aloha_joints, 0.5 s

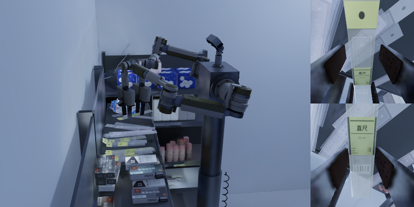R joints 15 88 -80 -80 -88 -133, 470 -12 86, 9 7 -99, 52 -86 -1, 41. L joints -13 97 -51 -103 97 -88, 550 33 88, -2 -2 -100, 49 -87 0, 54. Camera 566 1774 793, -10 -93 -34, -99 11 0
[-0.221, 1.691, -0.892, -1.791, 1.686, -1.543, 0.64, 0.260, 1.539, -1.394, -1.389, -1.540, -2.314, 0.48]

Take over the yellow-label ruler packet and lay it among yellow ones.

[-0.221, 1.691, -0.892, -1.791, 1.686, -1.543, 0.60, 0.287, 1.541, -1.383, -1.367, -1.546, -2.321, 0.44]
